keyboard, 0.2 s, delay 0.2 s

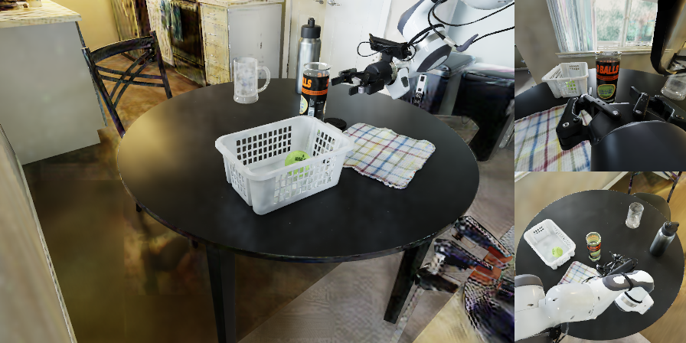R 247 317 916, -91 16 -39, -40 1 92, 88. Camera 461, 0 56 83, 100 0 0

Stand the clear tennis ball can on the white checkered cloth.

> a18 f5 s7 j1
